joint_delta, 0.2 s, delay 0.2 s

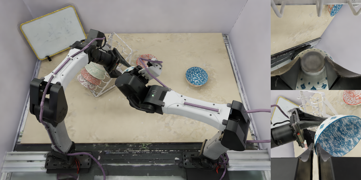R joints 64 91 78 -21 55 77, 295 42 269, 94 8 -34, -19 -70 -69, 5. L joints -19 106 91 -47 41 -61, 353 47 203, 12 -73 -67, 48 -55 68, 48. Camera -165 15 963, 48 -1 -87, 0 -100 1

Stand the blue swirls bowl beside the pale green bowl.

R501502500504499502521 L500501502496503502457
